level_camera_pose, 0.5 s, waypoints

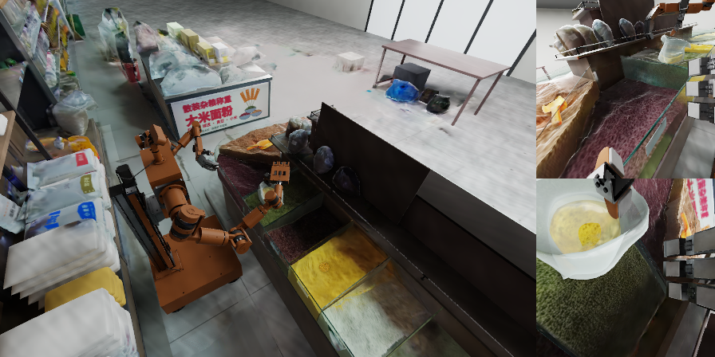R 41 1232 1253, -12 99 6, -84 -7 -54, 83, tips -131 -42 140, -184 -134 131, -163 -166 127, -139 -192 114. L -451 1315 1634, 80 38 47, 58 -29 -76, 121, tips -132 38 143, -216 178 107, -191 209 105, -161 233 94. Base. Head 0 41. Camera 1517, 0 69 72, 100 0 0
R510808563488599506416493446083t500500500i500500500m500500500r500500500 L387829659580538547558471424121t500500500i500500500m500500500r500500500 B500500500 E500500

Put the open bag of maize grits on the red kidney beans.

R510819563489599506417494445082t500501500m501501500 Li501500500m501499501
